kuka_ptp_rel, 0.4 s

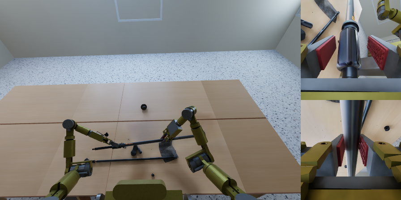R joints -39 104 -109 76 44 -115 -54, 502 -111 193, -13 52 -84, -98 -20 2, 22. L joints -132 -84 86 -79 -83 120 0, 439 220 246, -27 -89 -38, -49 -22 85, 52. Camera -71 -44 1213, 70 2 -71, -1 -100 -3

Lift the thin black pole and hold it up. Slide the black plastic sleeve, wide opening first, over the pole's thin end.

R: GRIP(0.0)
L: PTP_REL {A1 2.23, A2 -0.03, A3 -7.14, A4 19.25, A5 -8.75, A6 -0.74, A7 -25.23}
L: GRIP(52.6)
